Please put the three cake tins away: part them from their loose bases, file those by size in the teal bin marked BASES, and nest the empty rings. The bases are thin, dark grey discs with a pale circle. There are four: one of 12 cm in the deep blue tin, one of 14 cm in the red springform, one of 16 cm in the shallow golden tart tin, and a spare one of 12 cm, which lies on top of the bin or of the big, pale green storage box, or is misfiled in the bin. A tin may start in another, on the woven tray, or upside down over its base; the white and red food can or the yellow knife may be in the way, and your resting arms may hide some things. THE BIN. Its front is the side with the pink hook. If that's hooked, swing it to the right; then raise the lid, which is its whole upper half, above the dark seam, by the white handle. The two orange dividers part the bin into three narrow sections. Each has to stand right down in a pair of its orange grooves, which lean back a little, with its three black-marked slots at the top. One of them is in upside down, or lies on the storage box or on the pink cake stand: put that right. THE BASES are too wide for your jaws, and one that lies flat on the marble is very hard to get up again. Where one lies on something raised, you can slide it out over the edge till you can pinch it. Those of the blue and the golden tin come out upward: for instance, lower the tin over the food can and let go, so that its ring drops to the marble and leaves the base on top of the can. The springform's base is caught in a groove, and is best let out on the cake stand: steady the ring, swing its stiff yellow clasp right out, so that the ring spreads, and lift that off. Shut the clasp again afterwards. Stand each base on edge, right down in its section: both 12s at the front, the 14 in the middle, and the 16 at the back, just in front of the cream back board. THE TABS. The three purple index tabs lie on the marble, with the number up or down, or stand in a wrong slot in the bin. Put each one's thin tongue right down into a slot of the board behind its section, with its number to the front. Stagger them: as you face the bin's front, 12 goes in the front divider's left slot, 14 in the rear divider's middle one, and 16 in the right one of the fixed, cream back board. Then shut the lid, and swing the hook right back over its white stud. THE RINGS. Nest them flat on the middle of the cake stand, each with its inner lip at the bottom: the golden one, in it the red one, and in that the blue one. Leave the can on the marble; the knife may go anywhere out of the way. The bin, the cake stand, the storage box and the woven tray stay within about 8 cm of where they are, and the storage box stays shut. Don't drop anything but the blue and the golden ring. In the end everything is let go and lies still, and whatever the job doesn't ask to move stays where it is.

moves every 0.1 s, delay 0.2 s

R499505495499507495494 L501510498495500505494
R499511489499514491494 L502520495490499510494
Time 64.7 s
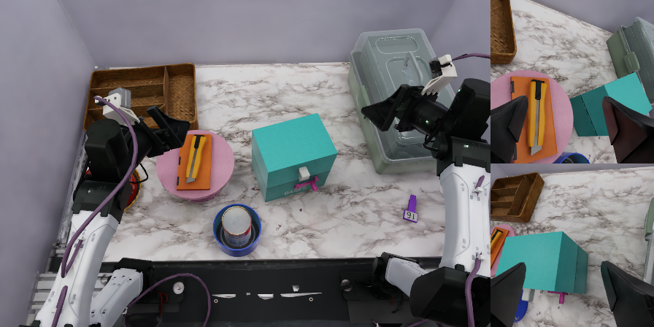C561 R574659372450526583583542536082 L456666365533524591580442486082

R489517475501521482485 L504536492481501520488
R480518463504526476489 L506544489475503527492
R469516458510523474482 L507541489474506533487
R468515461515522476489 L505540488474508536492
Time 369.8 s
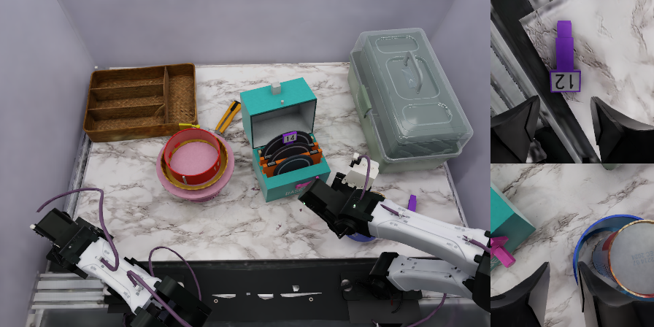C561 R564713342536557574590501455029 L397729307454586523543499590055

R514502500503504494500
R513502500503503494500
R509501500502502496500
R506500500501502497500
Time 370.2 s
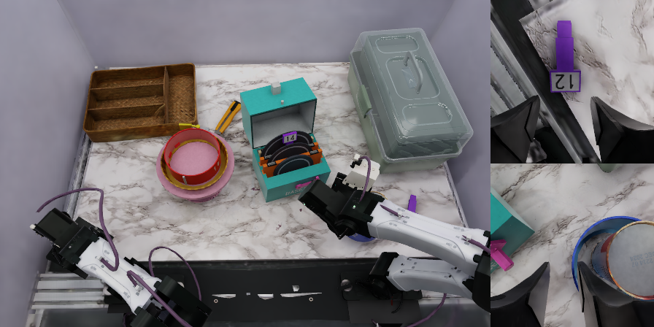C561 R565714342538555575589501454029 L397729307454586523543499590055

R503499500
hold
hold
hold
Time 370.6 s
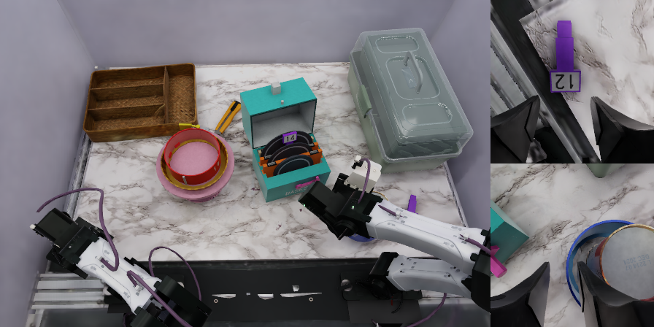C561 R567714342541552575588499452029 L397729307454586523543499590055

hold
hold
hold
R498499500
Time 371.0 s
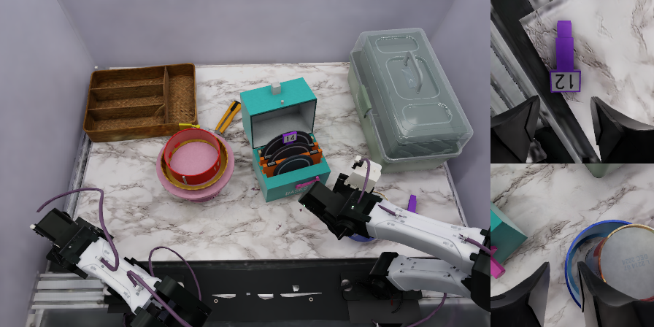C561 R567714342542552575588498452029 L397729307454586523543499590055

R498499501
R498504502
R497509503500499503500
R498514502
R497520501
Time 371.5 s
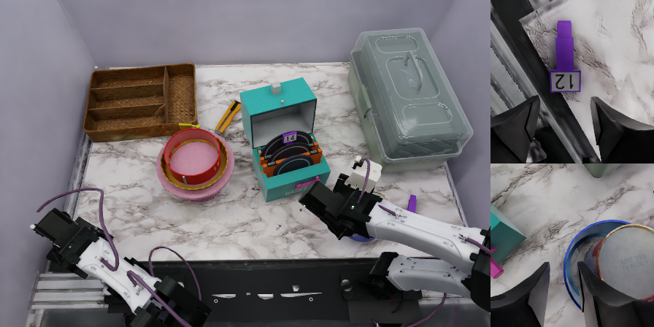C561 R567714342542552574587498452029 L397729307454586523543499590055

R499523498498498500500
R499523497497498499500
R499518498497498499500
R499513498
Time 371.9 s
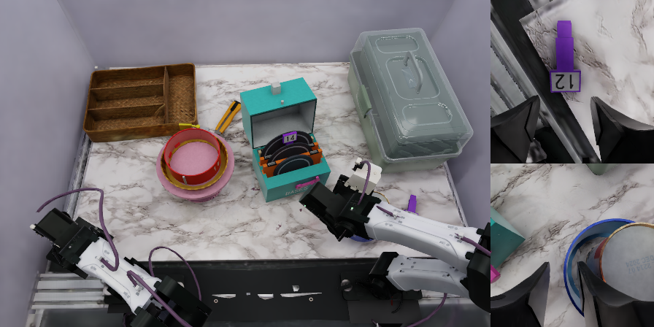C561 R568717342543552574587500451029 L397729307454586523543499590055

R498509498
R499509498
R499509497
R500509497498498500500
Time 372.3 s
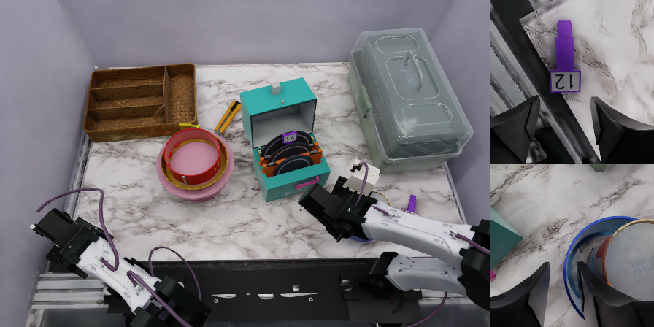C561 R567719343543552574587499451029 L397729307454586523543499590055

R500507497
R499505498
R497502499
R498501500
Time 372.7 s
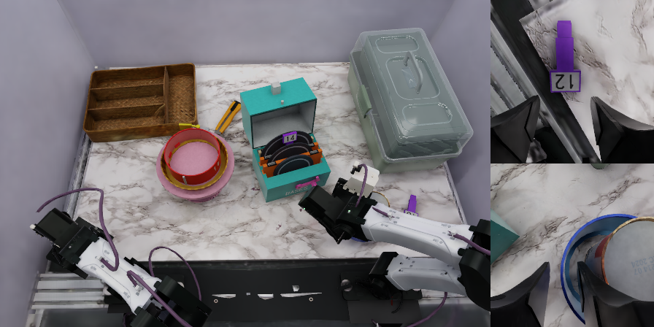C561 R568721342543552574587498451029 L397729307454586523543499590055

hold
hold
hold
hold
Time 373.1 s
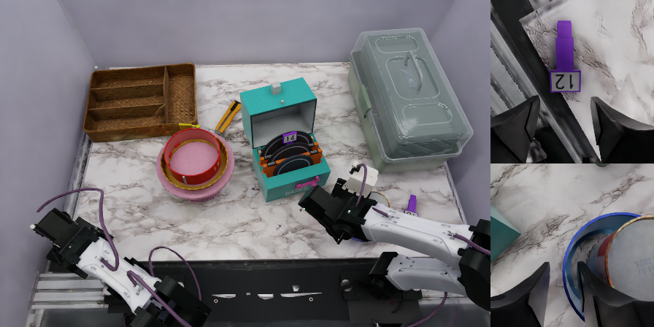C561 R567721342541553574588498452029 L397729307454586523543499590055

R501500500500500500470
R501500500500500500470
R500500500500500500481
hold
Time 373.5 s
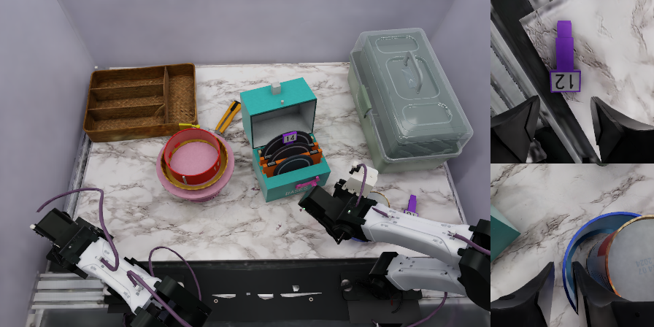C561 R567721342541553574588498452011 L397729307454586523543499590055

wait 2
R503491503
R505482505500499499497
R509475505
R510470505499499498497
R508463503
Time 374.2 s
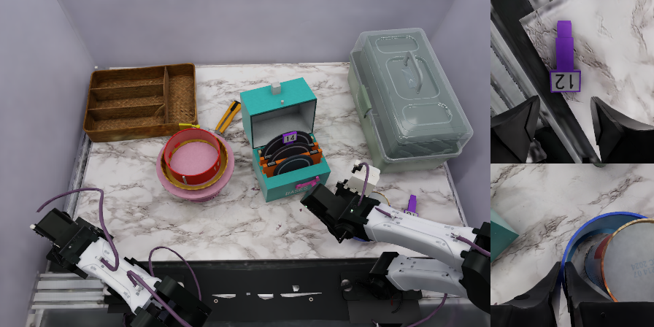C561 R569720342541554574588498452004 L397729307454586523543499590055

R506459500498499497497
R503456498498499496497
R504455497498499496497
R504455496498499496497
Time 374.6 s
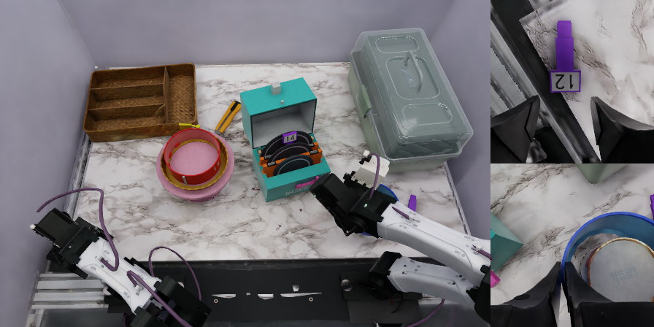C561 R570711344541554574588500452004 L397729307454586523543499590055

R505455495498500497497
R505454495498499497497
R505454495499500497497
R503457496498499497497
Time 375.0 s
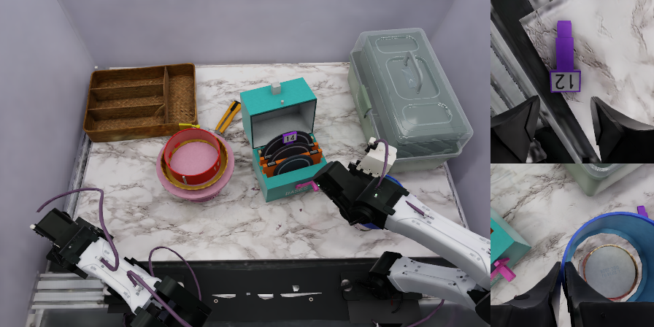C561 R570698344541554574588499452004 L397729307454586523543499590055

R502459496497498497497
R491465497496494498497
R482470496494489499497
R460476495490478500497
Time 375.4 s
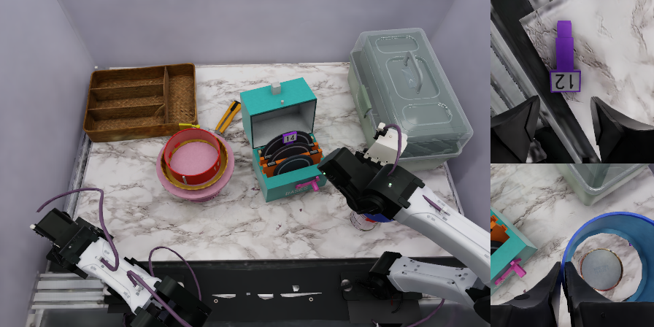C561 R570685344540554574588500452004 L397729307454586523543499590055

R441478493488470500497
R426480493486463501497
R419482492486460502497
R418484493487458502497
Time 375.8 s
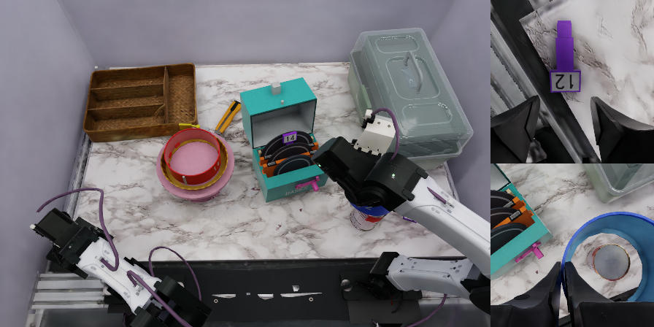C561 R562678344529559576594499465004 L397729307454586523543499590055

R416483493489456504497
R414480495493454506497
R412477496495453508497
R412473499499453510497
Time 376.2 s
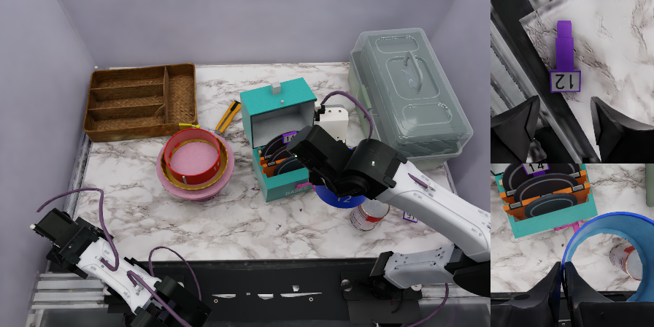C561 R537675342497571570600497507004 L397729307454586523543499590055

R410469502502452511497
R410466505506452513497
R410463508509452514497
R410463509512454515497
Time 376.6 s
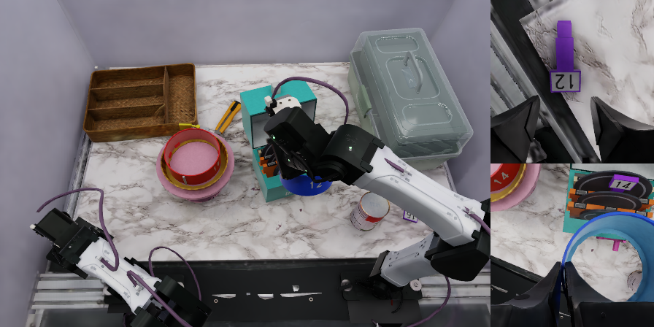C561 R515671343467575558589503546004 L397729307454586523543499590055

R410463510515455517497
R410467509516457517497
R410470508518458518497
R412475507517463518497
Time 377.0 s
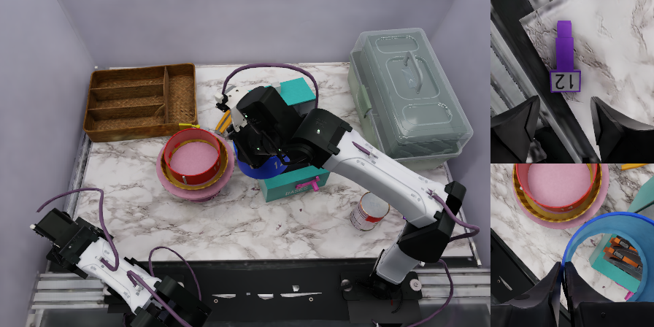C561 R492667346441569542562505578004 L397729307454586523543499590055

R414478506517467518497
R428482505514476516497
R438484502511483515497
R456488497509488514497
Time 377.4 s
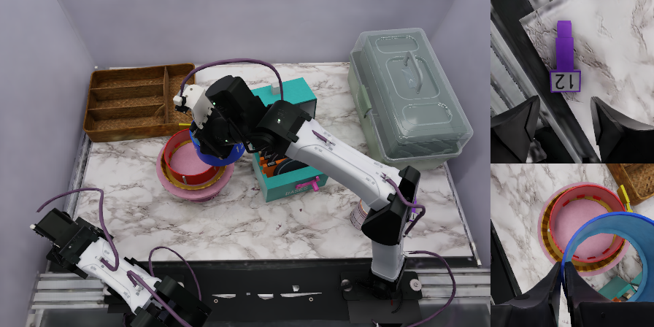C561 R471669351425560528536501593004 L397729307454586523543499590055

R467490496507492513497
R478495495505494511497
R485501493504495509497
R487493492504495509497
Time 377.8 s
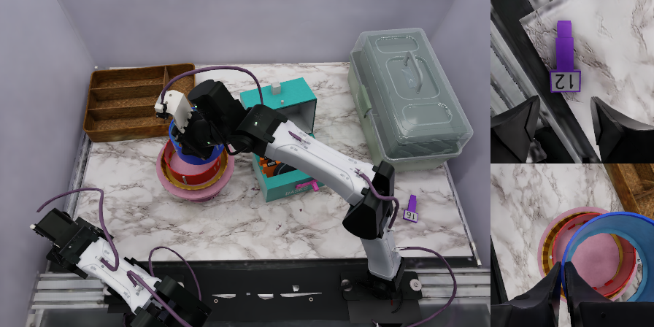C561 R461674353421557524528498596004 L397729307454586523543499590055

R488479492505495510497
R489471493504496510496
R490471493504496510496
R490471493504496510496
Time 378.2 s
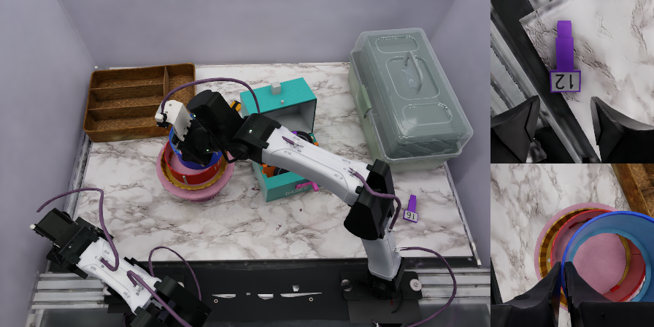C561 R460681353422558523527498596004 L397729307454586523543499590055

R490471493504496510496
R491472493504496509496
R493475494503497508496
R496481495502498505496
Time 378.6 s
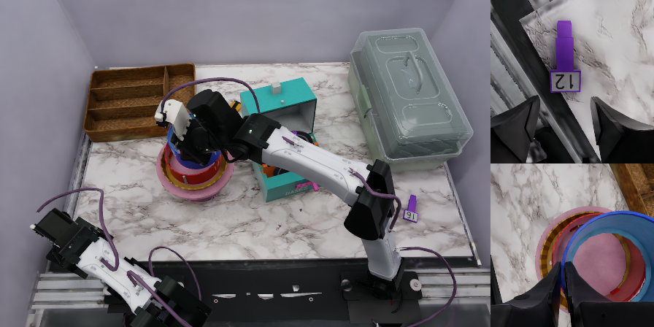C561 R459679353420556523526498597004 L397729307454586523543499590055

R498489499501499503496
R499498501
R500501502
R500502502
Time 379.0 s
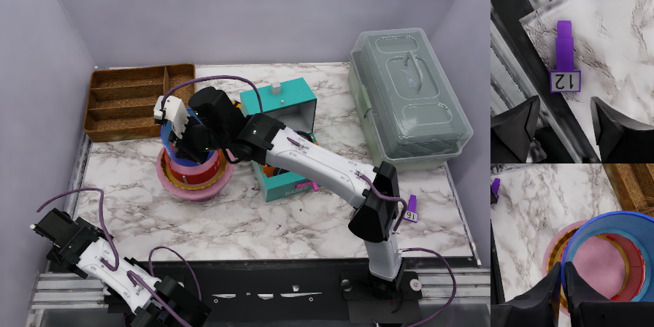C561 R458673351416550522524498597004 L397729307454586523543499590055

R500502502
R500502502
R500502502
R500502502
R500501502
R500502502
R500503502
R500505501
R500505501
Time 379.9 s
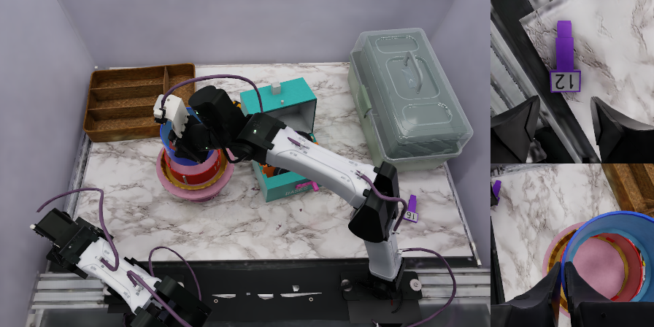C561 R457672351416549522523497597004 L397729307454586523543499590055

R500505501
R499508501
R498511500
R498514501499500498496
R498518502498500497496
R498522502498500496496
R498525503497500496496
R498523502498500496496
R499519501498500497496
R498519500
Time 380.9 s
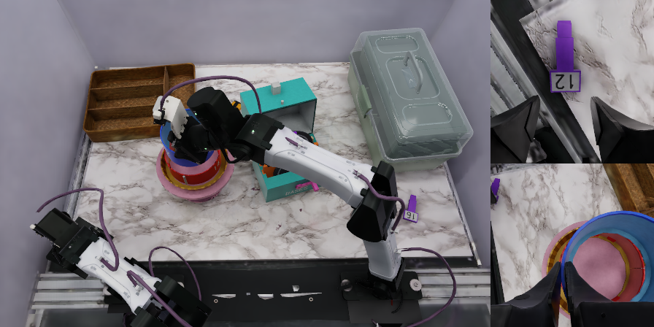C561 R457674351416550521523498597004 L397729307454586523543499590055

R498520501499500499496
R497525502
R498528502
R498528501
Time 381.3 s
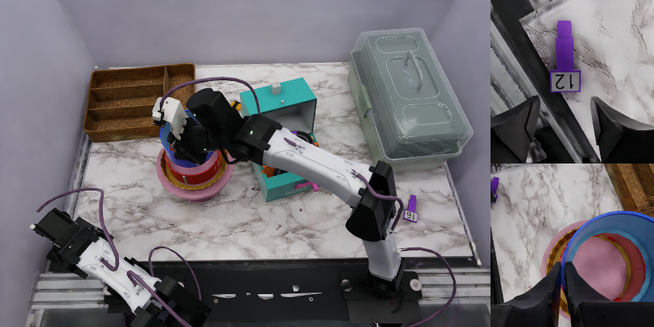C561 R457676351417551521523498597004 L397729307454586523543499590055

R497528501
R498529501
R499528501
R499523500
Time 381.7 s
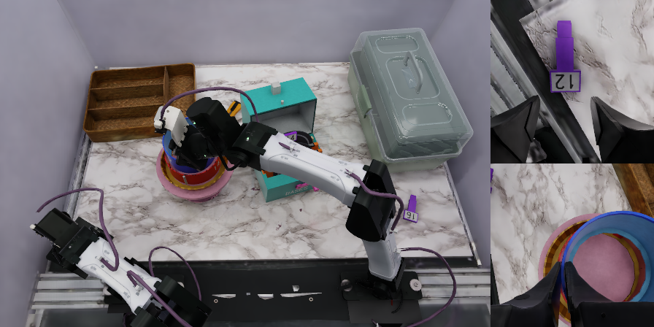C561 R456684351418553521523499597004 L397729307454586523543499590055

R500519500
R500513500500500501496
R501511500
R501508500
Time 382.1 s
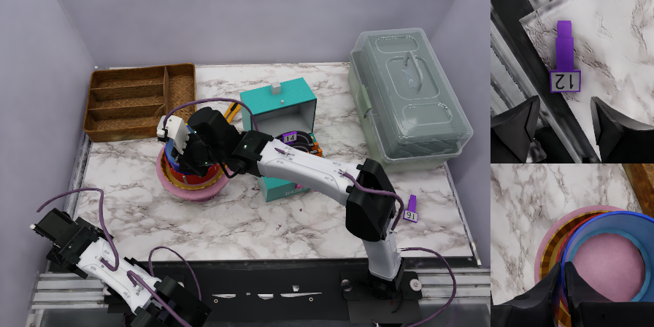C561 R456692351418554520523499597004 L397729307454586523543499590055

R502508500
R503508499
R503507498
R503508498
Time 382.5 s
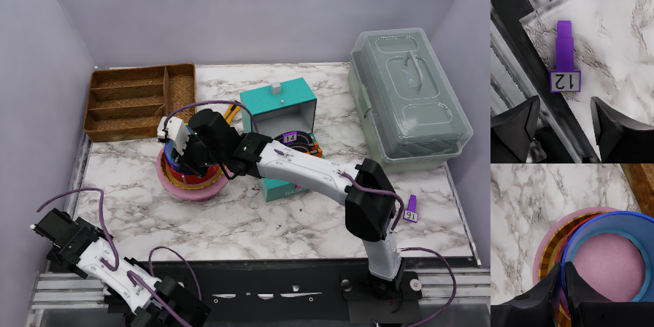C561 R456692351417552521523498597004 L397729307454586523543499590055

R504507498
R504506498
R504503498
R504503498
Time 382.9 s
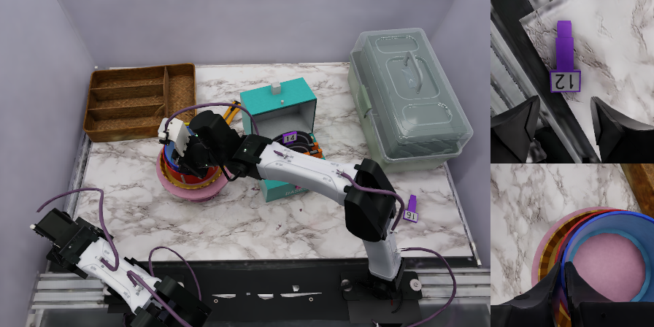C561 R456693351417552521523498597004 L397729307454586523543499590055

R504503498
R503503498
R503503498
R503503498
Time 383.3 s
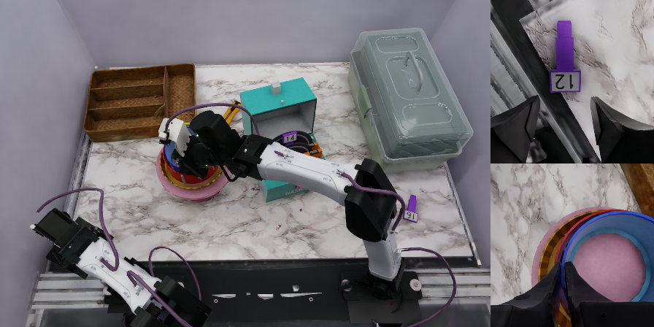C561 R456693351417551521523498597004 L397729307454586523543499590055

R503503498
R503503498
R503503498
R503503498
R503503499
R502503499
R501503500
R501503500
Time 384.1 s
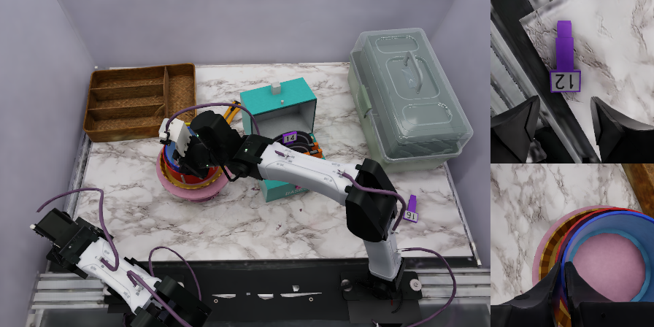C561 R456693351417552521523498597004 L397729307454586523543499590055

R501502500
R501502500
R501502500
R501503500
R501502500
R501502500
R501502500
R501502500
R501502500500500499514
R500502500500500499513
R500502500500500499511
R496497500
R494495501502500503500
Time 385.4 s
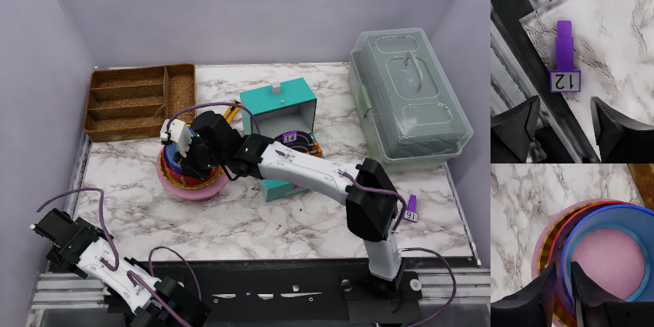C561 R458695351419554520523499597016 L397729307454586523543499590055

R494495501502500503500
R495495502502500503500
R495495502502500503500
R496495503502500503500
R496495503
R496495502
R496495502
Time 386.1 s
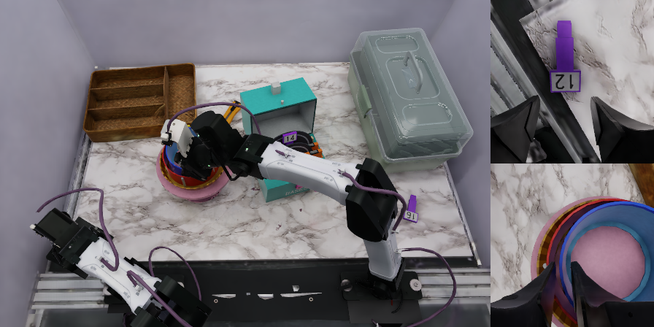C561 R458695351419555520524499597016 L397729307454586523543499590055

R498497501
R499498501
hold
hold
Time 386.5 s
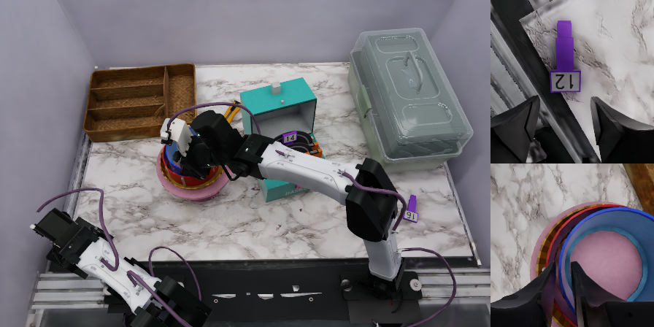C561 R457694352417553521524499597016 L397729307454586523543499590055

hold
L495505503500500501500
L490510506501499503500
L489515506
L490518505
L492517503500499500500
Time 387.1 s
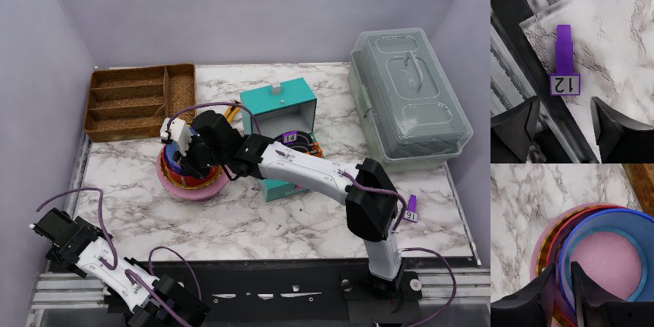C561 R457694352417552521524499597016 L396730308453585524543499590055

L493515503
L495510502
L497507501
L497502501
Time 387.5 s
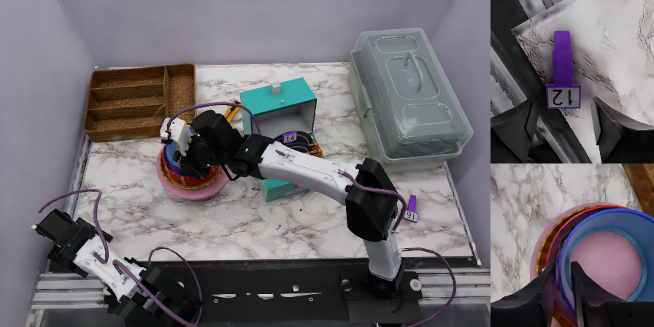C561 R457694352417552521524499597016 L395735308455586523543499590055

L497502501
L499502500
L499503500
L500503499
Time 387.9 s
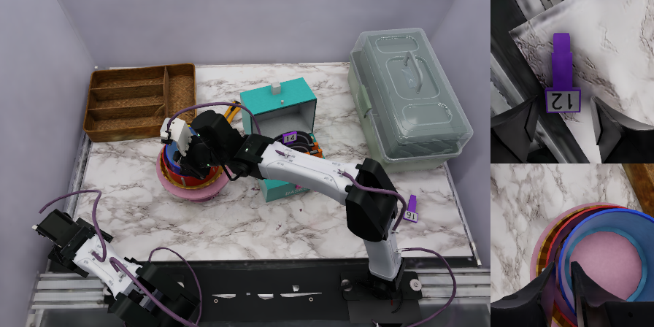C561 R457694352417552521524499597016 L394736309454586523543499590055

hold
hold
hold
hold
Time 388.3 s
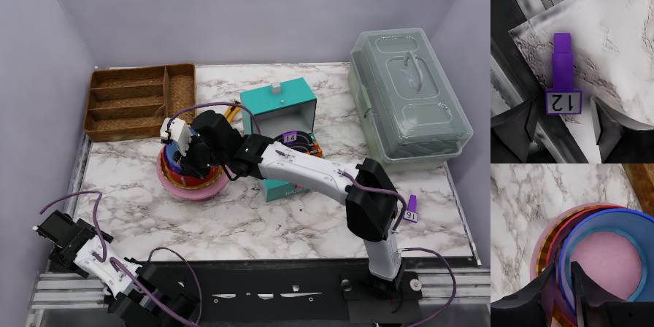C561 R457694352417552521524499597016 L394737308454586523543499590055

hold
hold
L500500500499500499460
L500500500499500499460
L500500500499500499460
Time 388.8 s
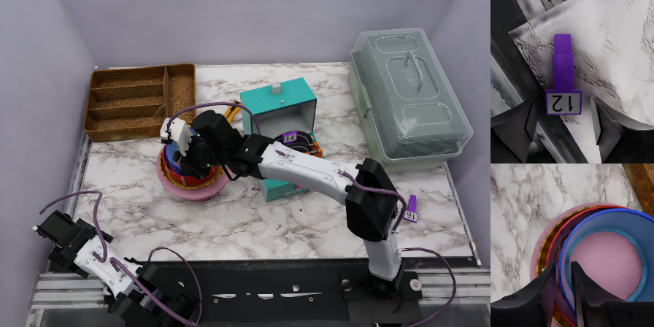C561 R457694352417552521524499597016 L394737309454586523543499590051

L500499500500500500463
L500499500500500500463
L500499500500500500463
hold
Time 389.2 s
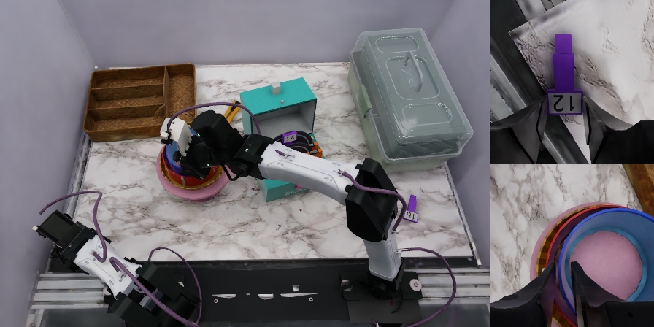C561 R457694352417553521524499597016 L394737309454586523543499591037

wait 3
R504487498 L503487502499499499490
R508475496 L506475504499498499490
R514464494 L510466507499500499490
R518454494500499501500 L512462509499502500490
R522453493 L524472506498509498490
R523457493501498502500 L534483502496516496490
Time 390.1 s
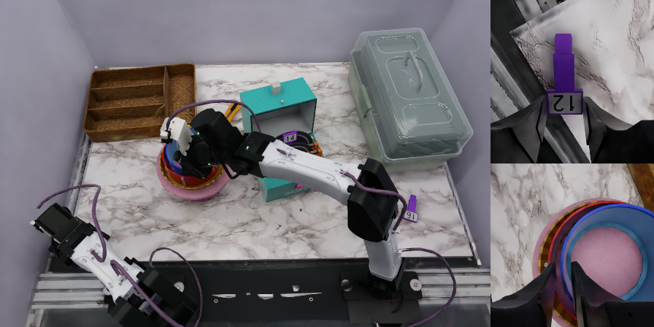C561 R459692351419555520524500597016 L395731311454586523544499590037

R533470495502498503500 L546493500496526496490
R542482497502497503500 L554497499496534497490
R561498498501498502508 L555498502497541498490
R572507500501498501508 L554501501497544498490
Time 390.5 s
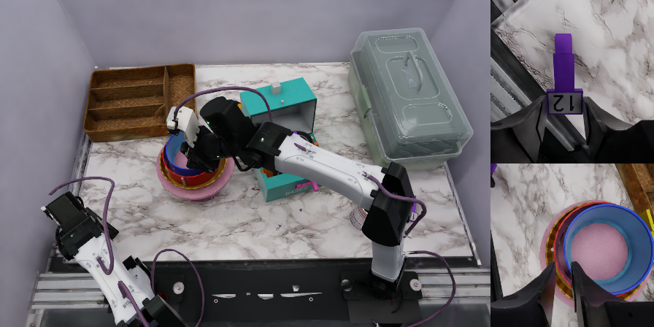C561 R465681349418553520523498597016 L404725313460586530559499581037

R579513502500503500511 L551504500496545498490
R579515502500507500505 L549506499496546498490
R578515499499511499508 L547505500497547499490
R578516497498513497505 L546505500497547500490
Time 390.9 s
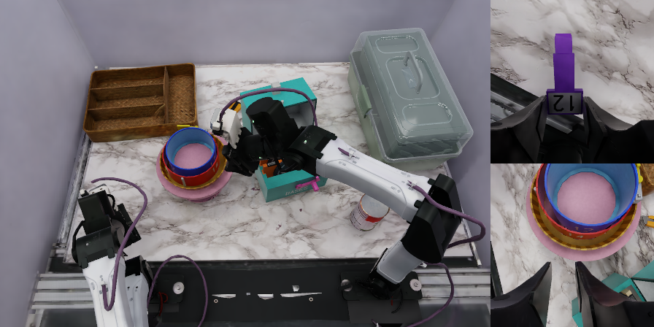C561 R490685350421556523528499596026 L419723316476585547588499547037

R579513496497515496509 L546505500498547500490
R581516494495517493505 L546505501498547500490
R583518491493520492508 L547503502500546500490
R584521489491522490505 L550501505501547500490
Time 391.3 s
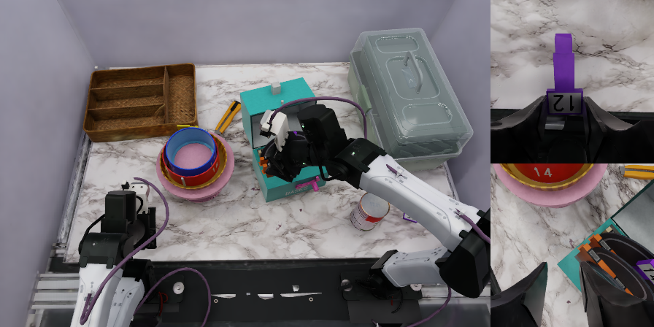C561 R515687350427558536543499590036 L433723317501586552600500499037

R584523489490525490508 L556499509503548499490
R584523490489527490505 L561496511504547497490
R583524490488529490508 L566495512505546496490
R581523490487531491505 L571493512506545495490
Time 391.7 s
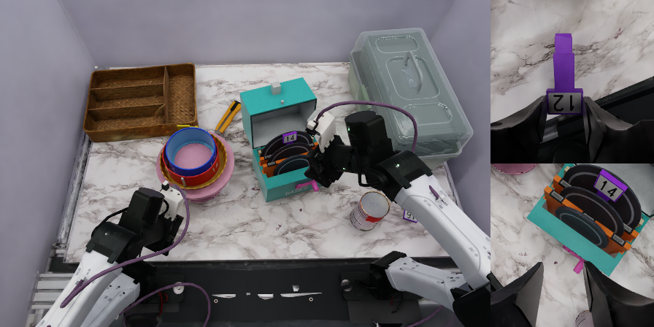C561 R541688349440562550564499577044 L447724317523587543588500453037

R579521490487532492507 L576491513506543493490
R578519491487533493500 L579489513506541492490
R577520490487534495506 L583490511505539492490
R576521490487534496500 L586490509505539492490
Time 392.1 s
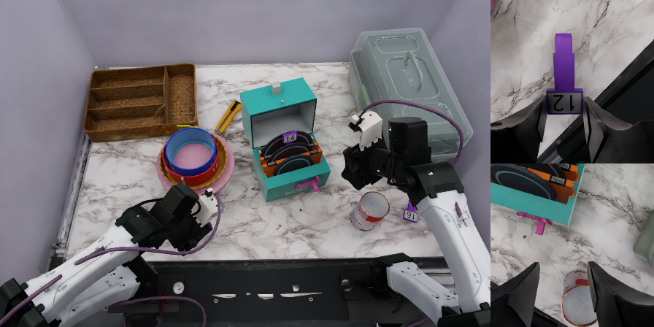C561 R566690349464569563586499551053 L465727318537589527560500420037

R573522488488534497500 L589488507504537491490
R571525487489533498500 L589488506503535491490
R562531484490529499500 L589488505502532491490
R555537481490526500500 L589488503502530492490
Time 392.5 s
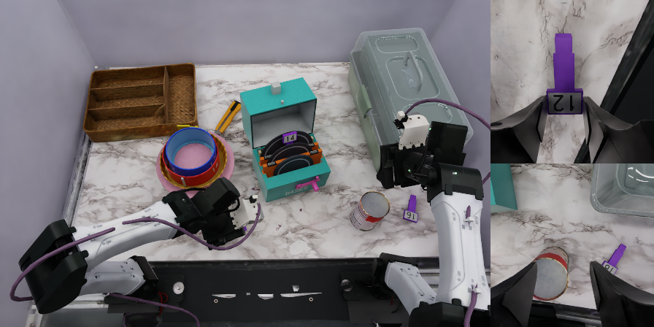C561 R590693347491575565599499514057 L487727320543590511528499404037

R544546477491522500500 L583490502501526492490
R538549476494520499500 L577492500501522492490
R532556475495519499500 L560498499501517493490
R529557475497518498500 L547503497500513494490
